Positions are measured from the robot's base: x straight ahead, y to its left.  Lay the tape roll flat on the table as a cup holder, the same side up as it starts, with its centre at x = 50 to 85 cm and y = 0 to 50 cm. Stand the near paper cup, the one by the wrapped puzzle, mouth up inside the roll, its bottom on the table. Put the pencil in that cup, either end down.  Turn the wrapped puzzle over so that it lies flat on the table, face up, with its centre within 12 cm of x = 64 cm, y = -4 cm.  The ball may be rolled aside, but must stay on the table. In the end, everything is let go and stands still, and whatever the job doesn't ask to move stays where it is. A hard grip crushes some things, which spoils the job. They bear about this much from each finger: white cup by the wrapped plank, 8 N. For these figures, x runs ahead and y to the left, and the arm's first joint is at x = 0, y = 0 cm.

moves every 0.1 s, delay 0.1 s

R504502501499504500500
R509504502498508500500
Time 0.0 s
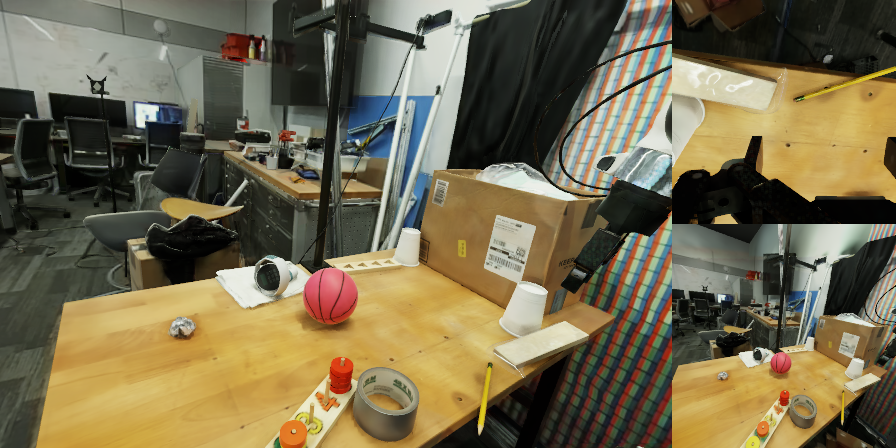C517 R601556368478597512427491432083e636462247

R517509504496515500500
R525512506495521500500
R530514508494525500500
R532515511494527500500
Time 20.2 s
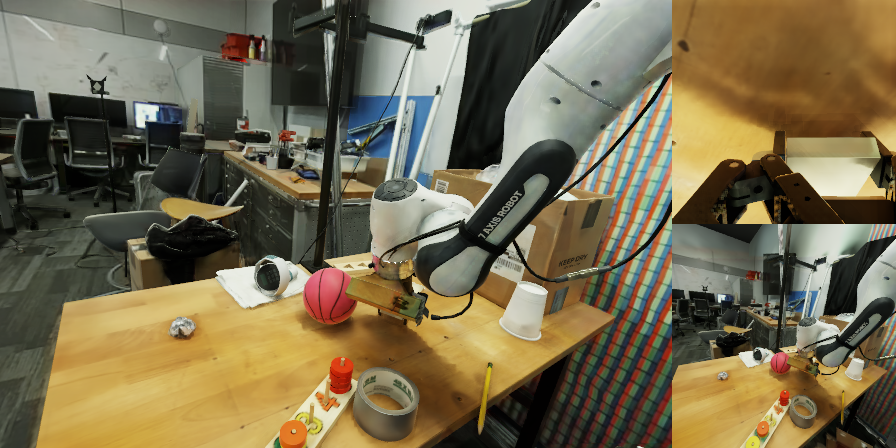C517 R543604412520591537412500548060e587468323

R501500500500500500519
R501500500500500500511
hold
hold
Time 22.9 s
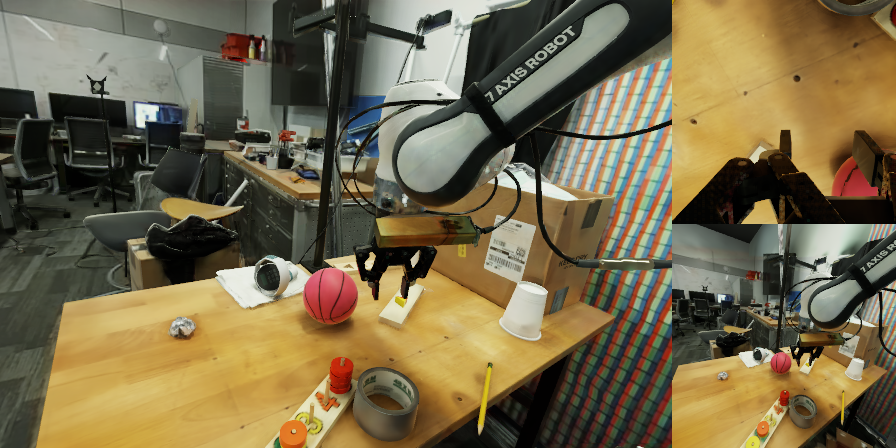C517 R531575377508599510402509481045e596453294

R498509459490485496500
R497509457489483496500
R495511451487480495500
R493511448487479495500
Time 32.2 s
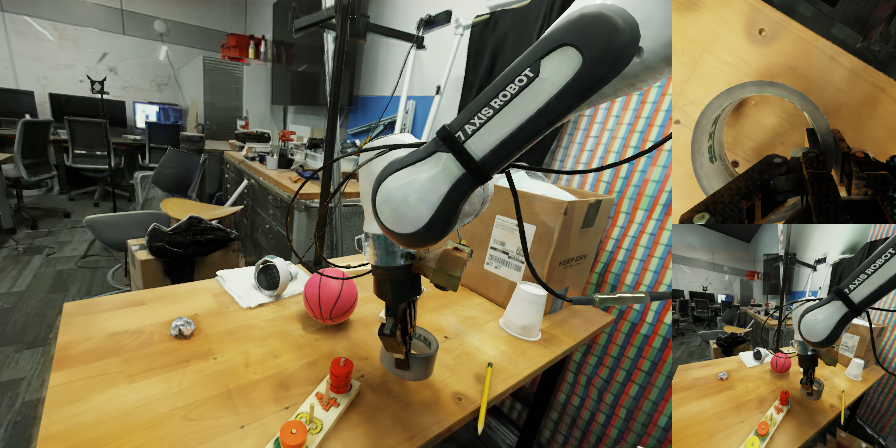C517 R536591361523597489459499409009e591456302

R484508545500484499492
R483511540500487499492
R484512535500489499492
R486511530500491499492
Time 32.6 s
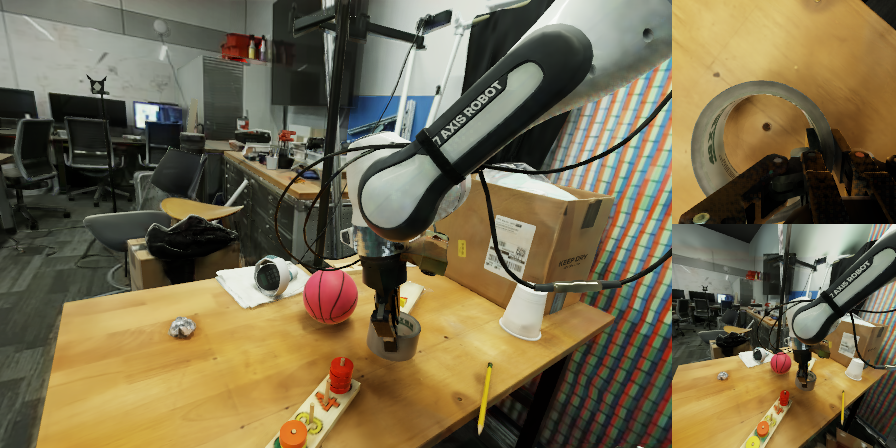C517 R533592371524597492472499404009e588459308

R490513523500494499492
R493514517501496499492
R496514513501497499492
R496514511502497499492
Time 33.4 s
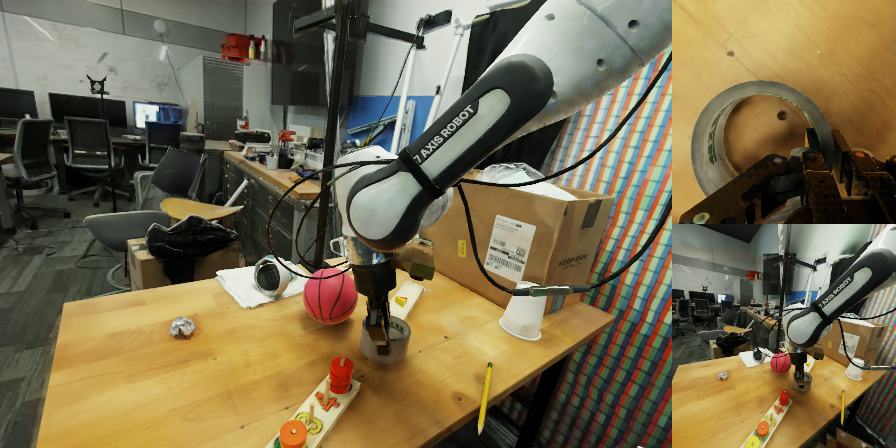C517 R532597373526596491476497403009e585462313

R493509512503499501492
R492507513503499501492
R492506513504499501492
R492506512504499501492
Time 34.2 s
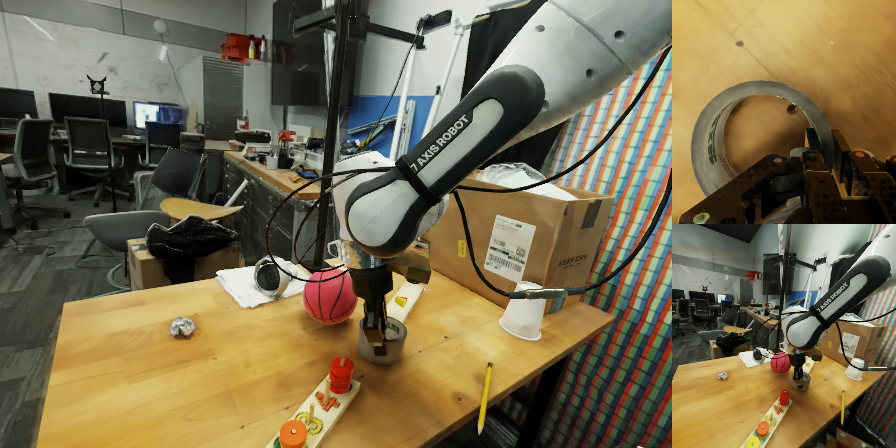C517 R531600376525596494477499403009e584464315

R498501501
hold
hold
hold
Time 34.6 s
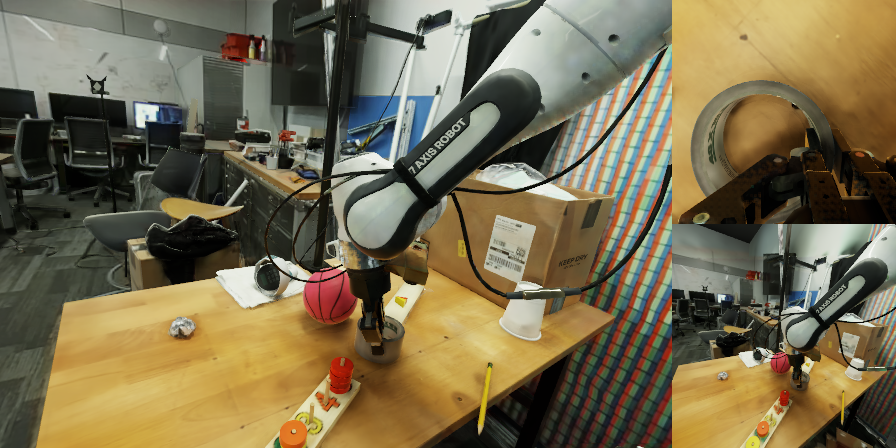C517 R530600377525597494477500403009e584464316

R500500499500500500530
R500500499500500500530
R500500499500500500527
R501500499500500500519
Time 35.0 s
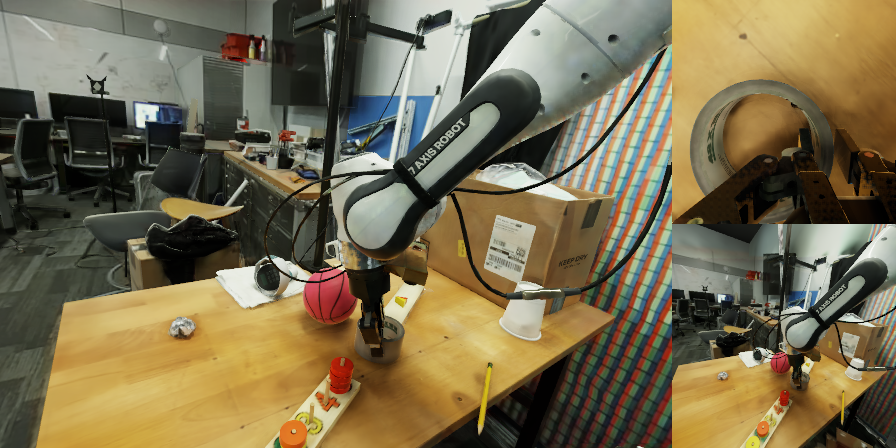C517 R530600376525597494477500403027e583464316

R501499500500500500511
hold
hold
hold
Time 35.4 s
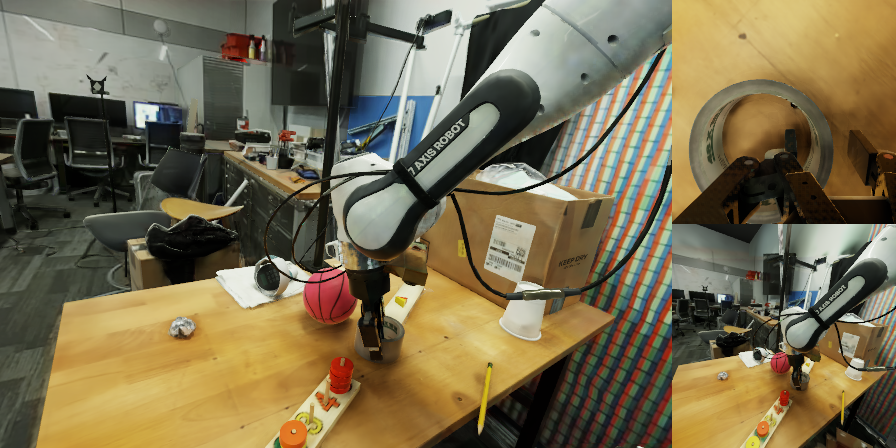C517 R530600377525597494477500403039e584464315

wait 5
R501492499
R501484499
R506472501500499498500
R512461503500498496500
R526463506499495490500
R538469510500492486500
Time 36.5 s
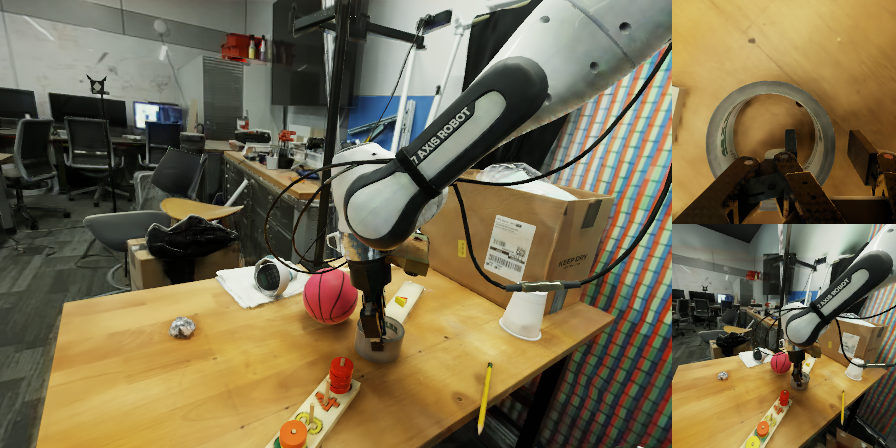C517 R531593378527596496478502403039e585462313

R537479509499492486500
R540486511499491485500
R543488512499490483500
R538489511499491485500
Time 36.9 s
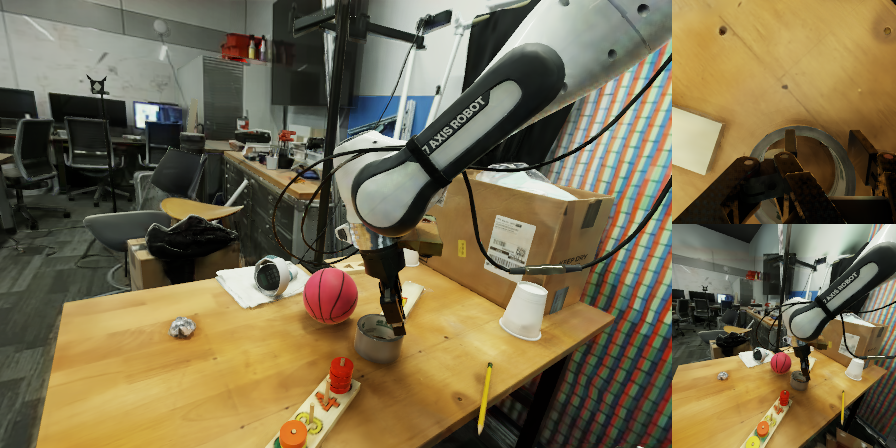C517 R543589383541591501486507401039e586461312

R540489512499491484500
R542488513499490482500
R537489511499491484500
R539490512499491483540
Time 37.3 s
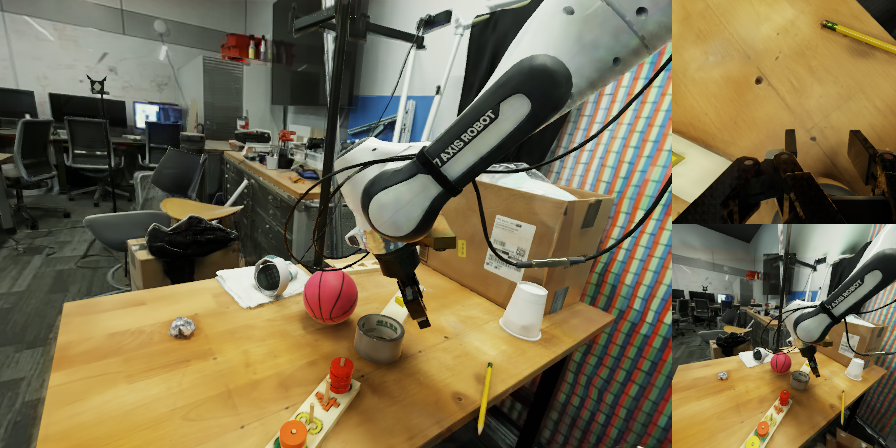C517 R554586388554584507496510401039e586461312

R542491513499490482540
R538493511499491484540
R540494511498491483533
R543493511498491482525
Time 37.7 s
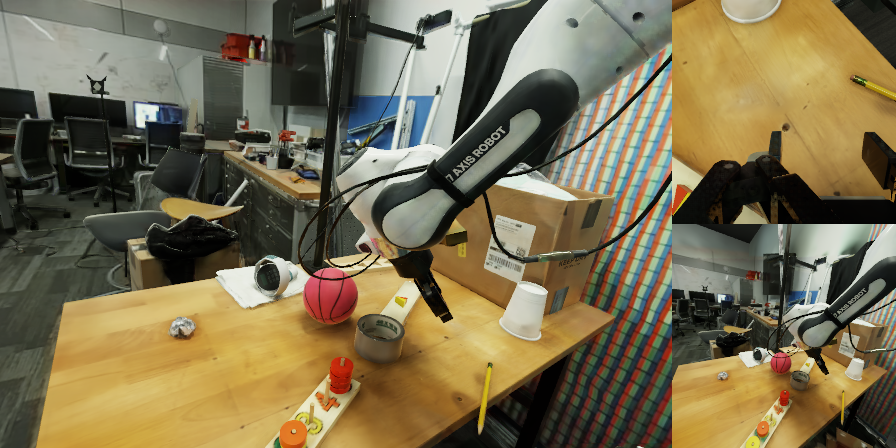C517 R565584393565575513506512401066e586462312

R538493509498492484517
R540493510499492483509
R543492511499491482500
R538492510499492483500
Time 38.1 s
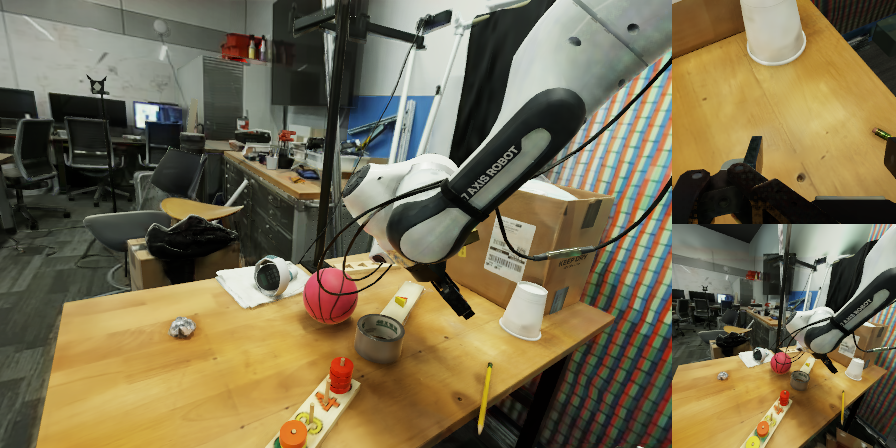C517 R576582398574564521516513402083e586462313

R540492510499492483500
R542491511499491482500
R538492510498492483500
R540492510498492483500
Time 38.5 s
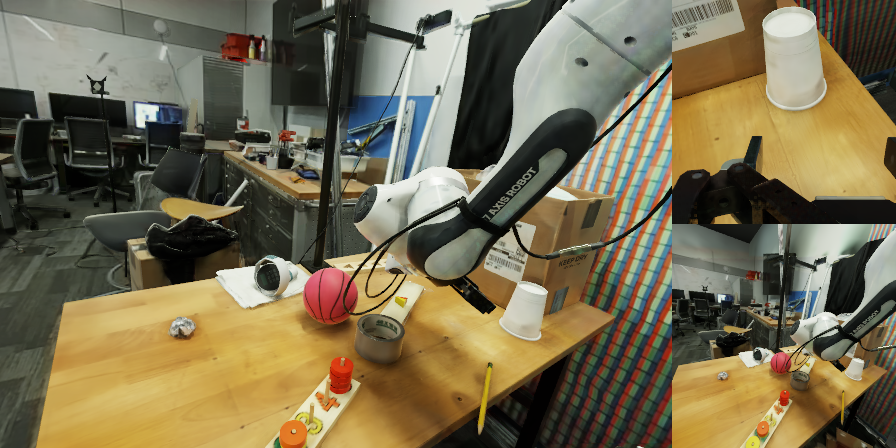C517 R587580402581552528526511404083e586462314

R542491511499492482500
R537491510499493483500
R535492509499493484500
R531493507499494485500
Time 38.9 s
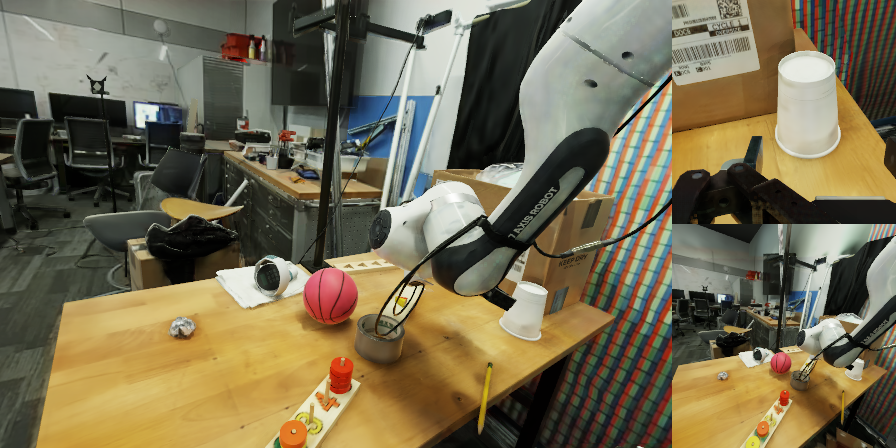C517 R598578407585539535536507407083e586463316

R527493506500495487500
R524494504500496488500
R520494503500497490500
R515495501500498493500
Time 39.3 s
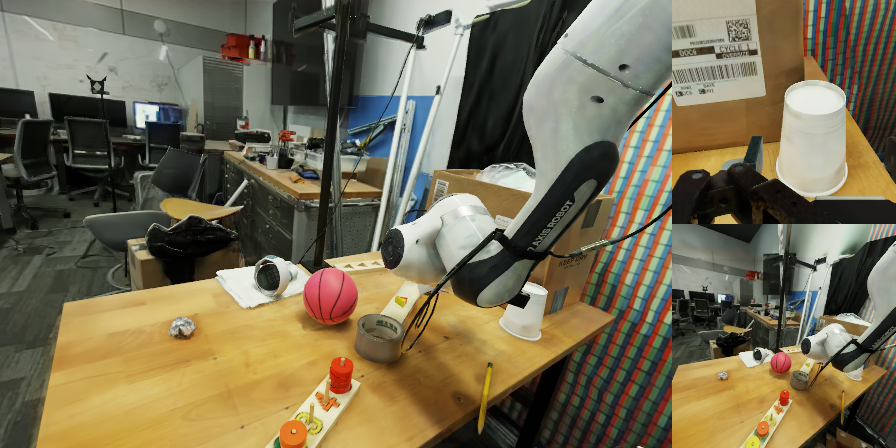C517 R605576410586530540541504409083e586464317

R513496500500499494500
R512496500500499494500
R512496500501499494500
R513496500501499493500
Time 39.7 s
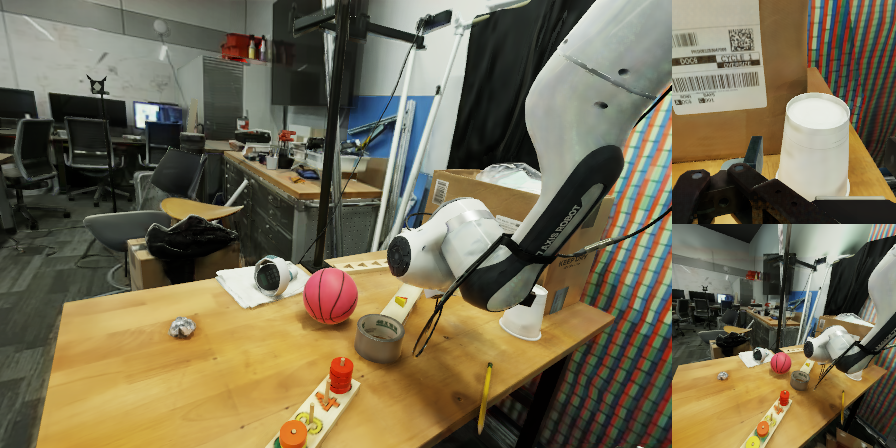C517 R607576411586527542544502410083e587464318

R513497500501499493500
R512497500501499494500
R509498499501500496500
R507498498501500497500
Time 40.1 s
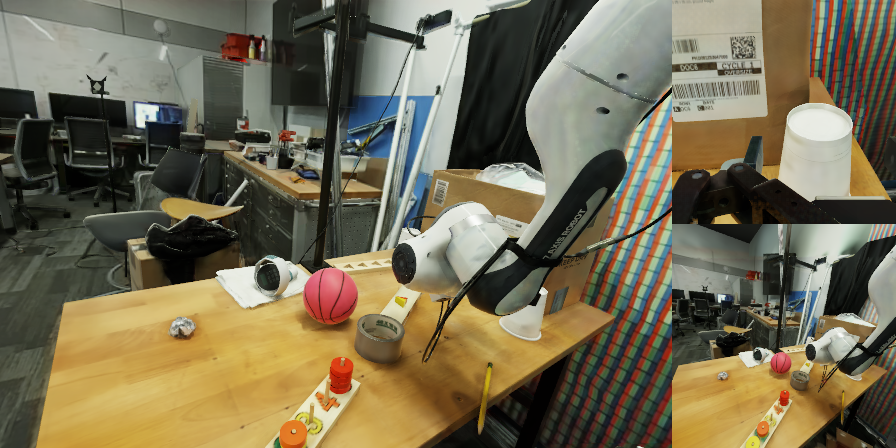C517 R609575412586524544545501411083e587464318

R505498497
R504498497
R504498496
R504498496
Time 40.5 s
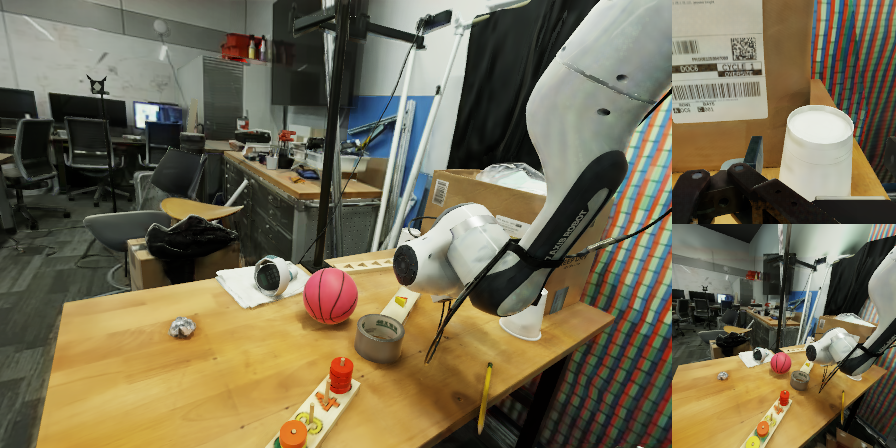C517 R610575412586523544546501411083e587464318

R504498497
R502499498
hold
hold
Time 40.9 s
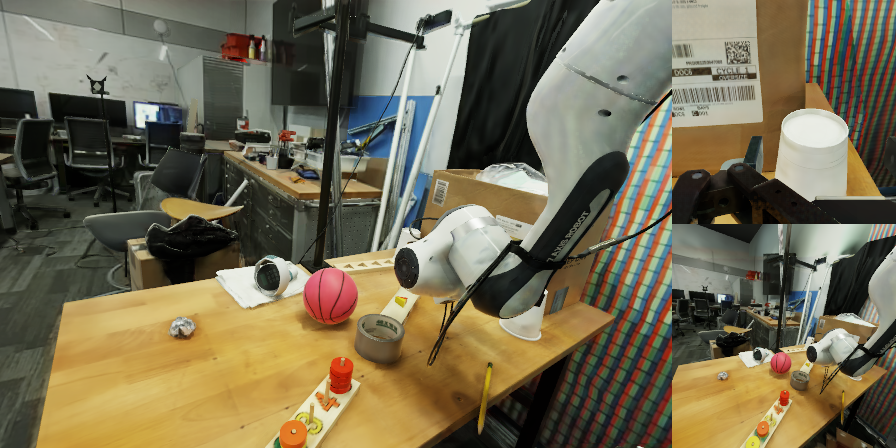C517 R611575411587522544545500411083e587464318

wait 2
R503504502
R506508504
R514516507
R521523510
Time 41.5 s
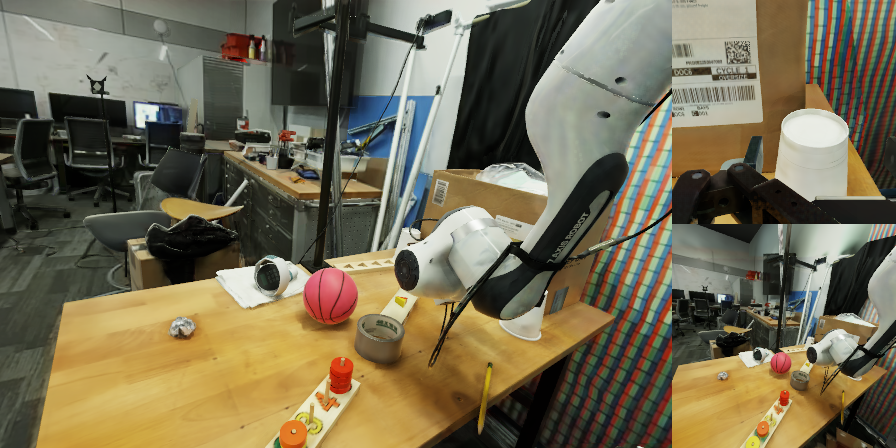C517 R611576411587521545546501411083e586465319

R525527513
R526529515
R524527517499501503500
R522523518499501503500
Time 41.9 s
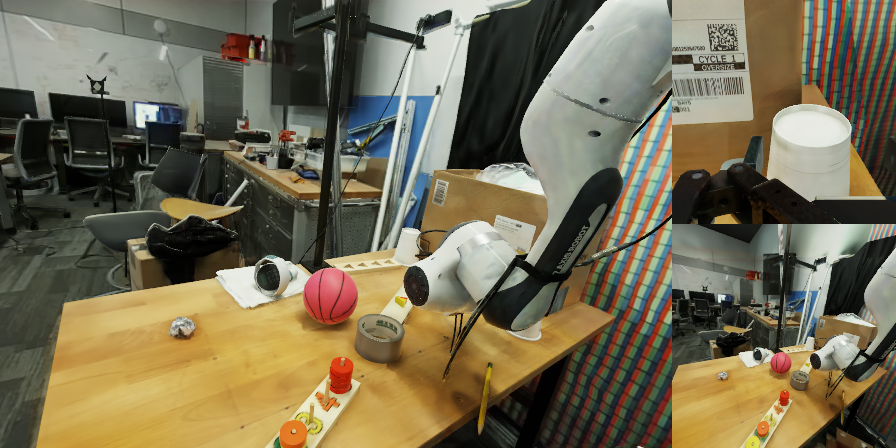C517 R619581413588519545545500411083e586468324

R517519517499501503500
R513516515499500504500
R508512512499500504500
R504510509499500504500
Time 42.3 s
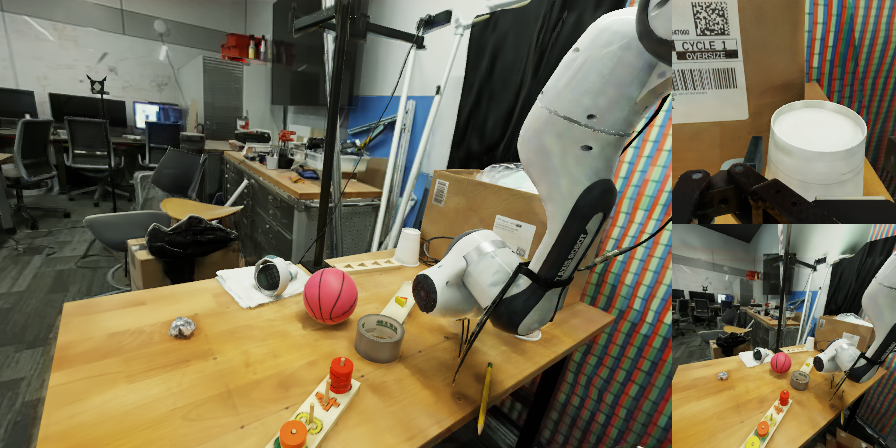C517 R623585416588518544545500411083e586470327

R502508507498500504500
R501507507498500504500
R502507507498500504491
R502507507499500503491
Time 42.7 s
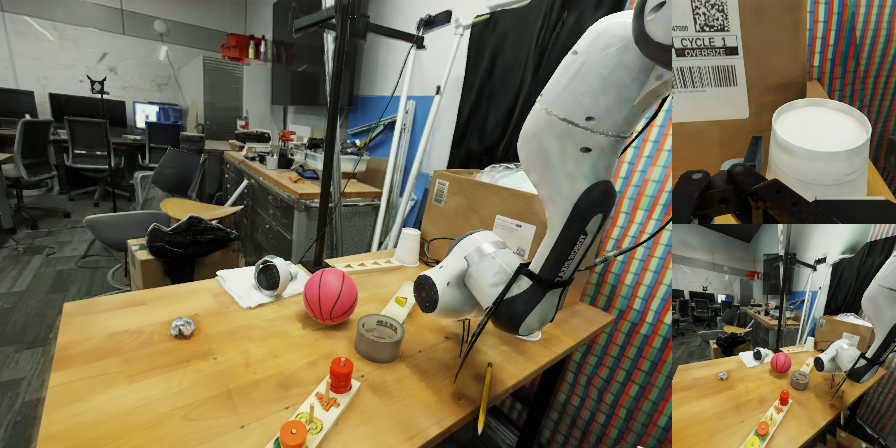C517 R623585416588519544545500411081e586471327

R502505506499500503494
R502504504
R501502502
hold
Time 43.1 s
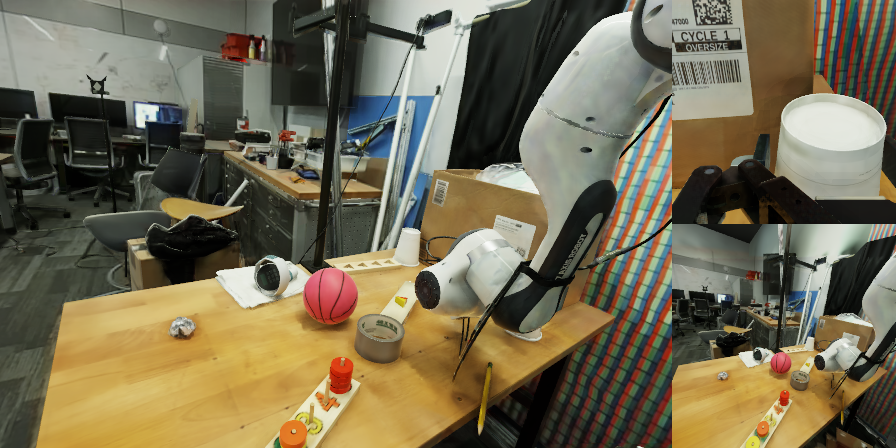C517 R624587418587522544545501411074e586471328

hold
hold
hold
hold
R499501500
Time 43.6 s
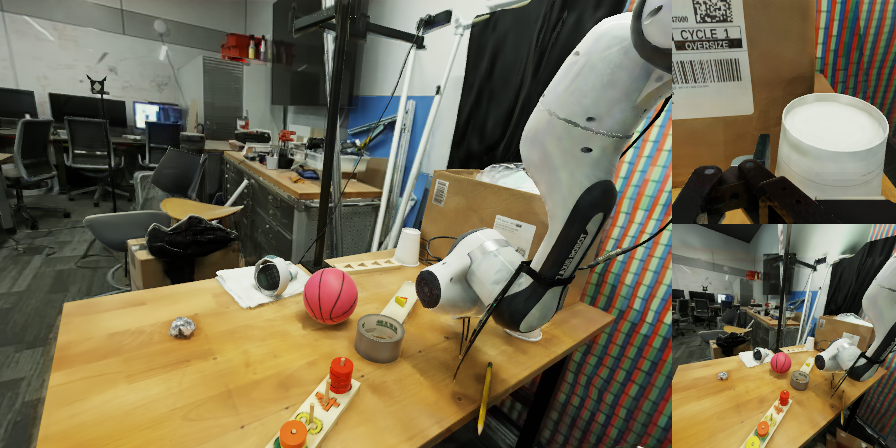C517 R624587418587522544545501411074e586471328

R499502500
R499506500
R499508500
R499510500
R499511500
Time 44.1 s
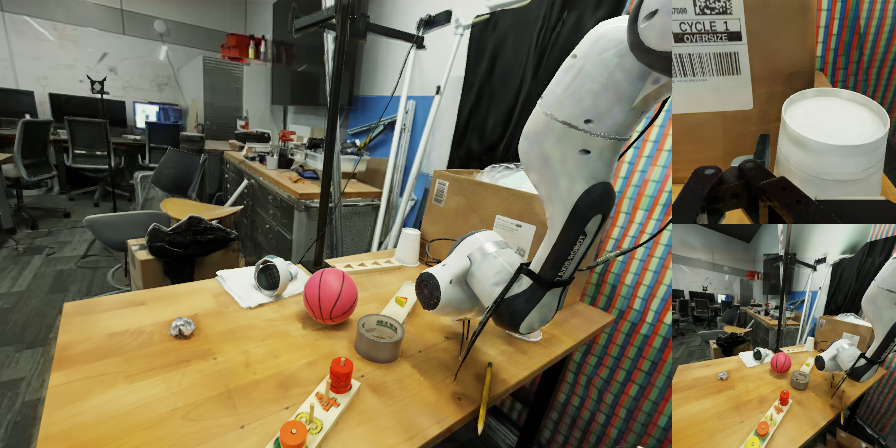C517 R624588418587522544545500411074e586472329

R499509500
R499509501
R499509501
R499509500
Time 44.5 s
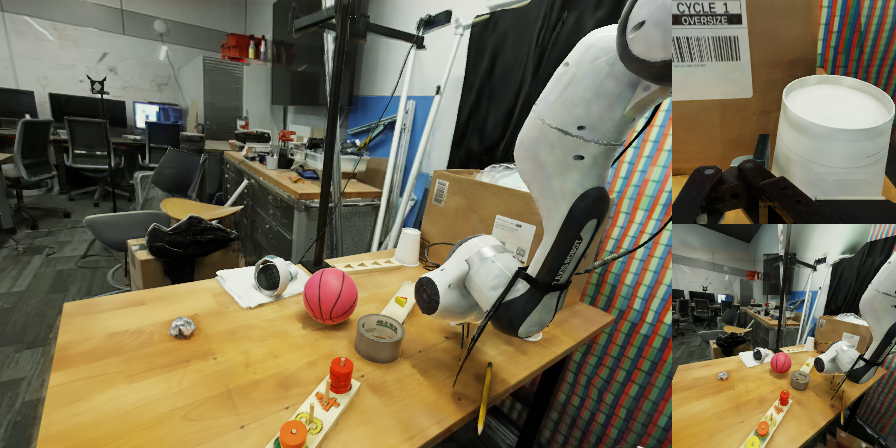C517 R624590418587522544545498411074e585473330

R499509500
R499510500
R499510500
R499510500
R499509500
R499509500
R498509500
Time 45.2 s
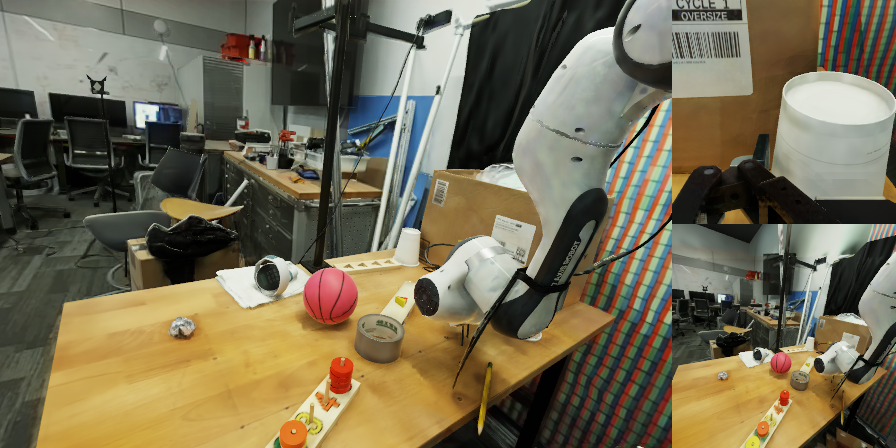C517 R624591418587522544545499411074e585473330

R498509500
R498508500
R498508500
R498508500
R498508500
R498508500
R498508500
R498508500
R498508500
R498508500
R498502500
R499497500
R499486500
R499475500
R500471499
R501467497
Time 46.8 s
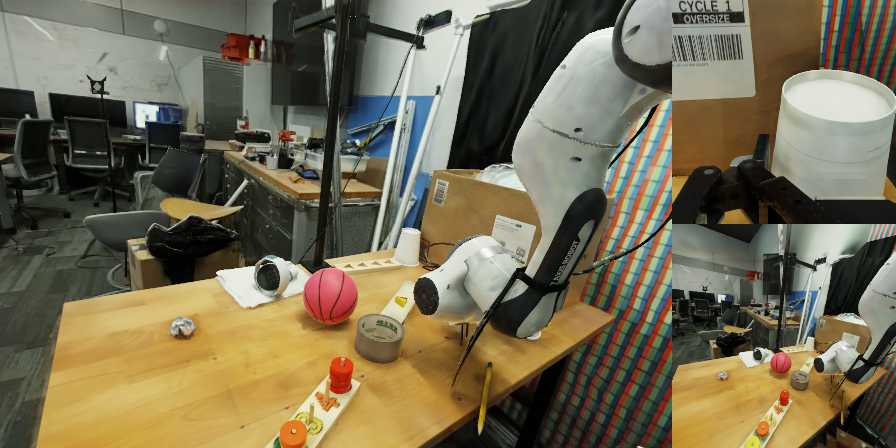C517 R624589419587522544545500411074e586473330

R501472495
R502479493
R502485491
R502488490
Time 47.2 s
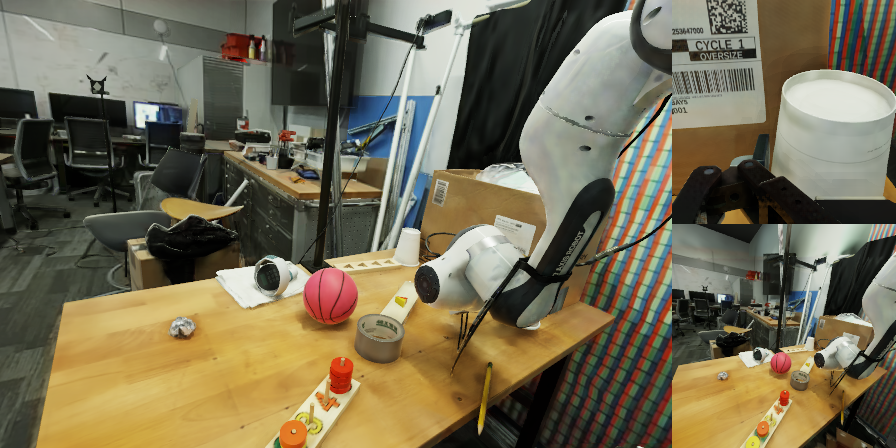C517 R623585420587522544545501411074e587471328

R502489490
R502488490
R501489492
R501490494
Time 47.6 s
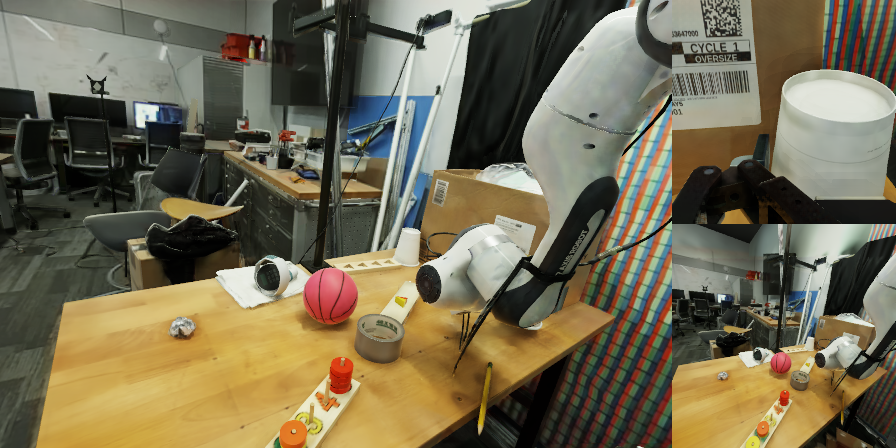C517 R624584419587522544545501411074e587470327

R500493496
R500497497
hold
hold
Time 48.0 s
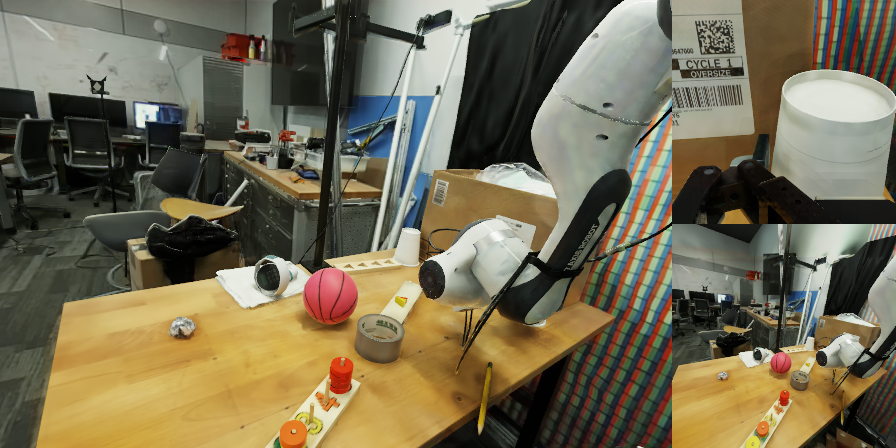C517 R624582417587522545546501411074e588468325

R500502501
R500502502
R500502502
R500502502
R500502502
R500502502
R500502502
R500502502
R499501502
R499501501
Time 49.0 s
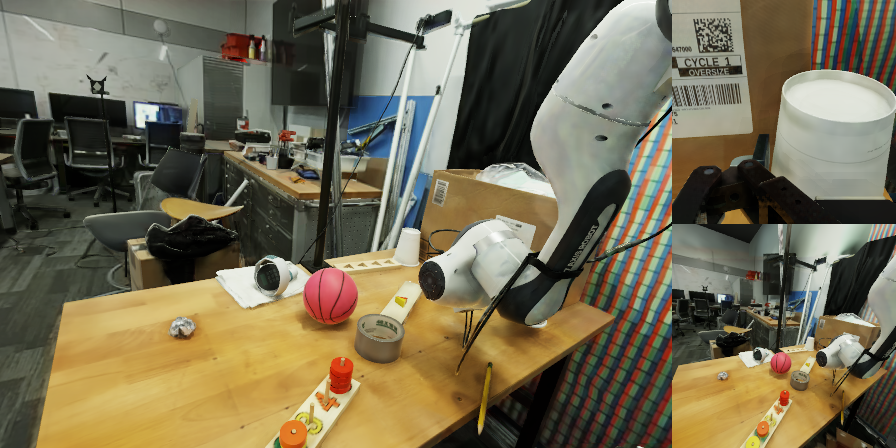C517 R624582417587522544545500411074e588468325

hold
hold
hold
hold
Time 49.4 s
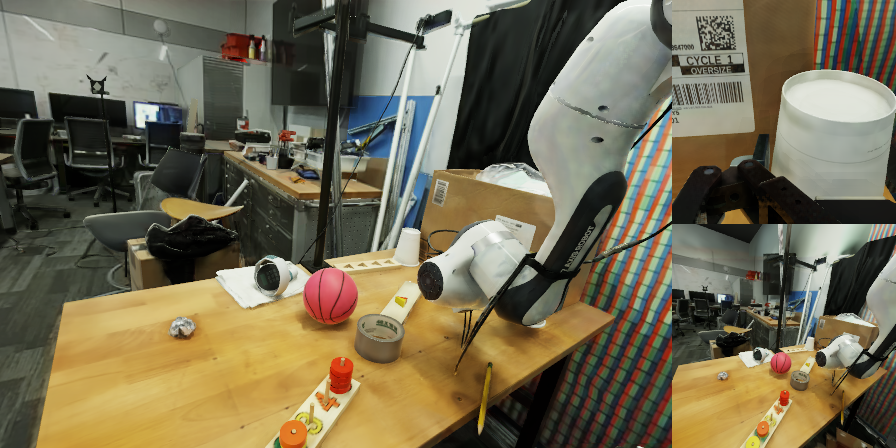C517 R624582418587522544545500411074e587468325

hold
R495500498498500503500
R489500496497501507500
R478499494494500514500
R468499492491500521500
R463496490490499526500
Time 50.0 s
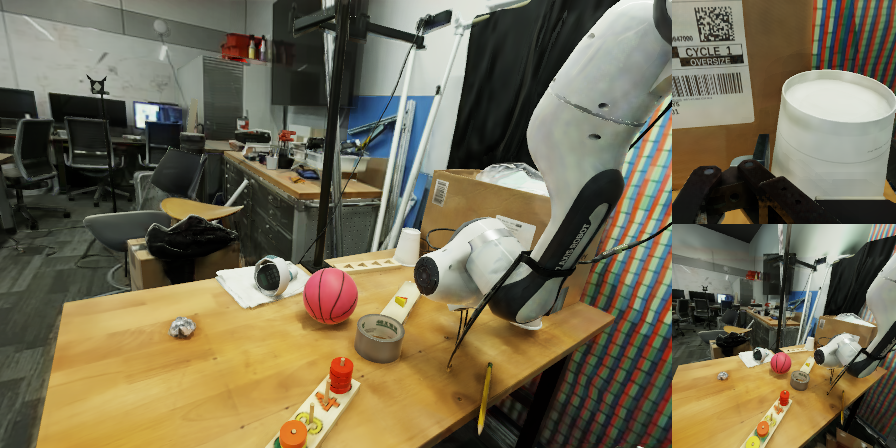C517 R620584416586530541543501410074e588467323

R461492488490498528500
R463491486490498528500
R465493483489498528500
R465494482489498528500
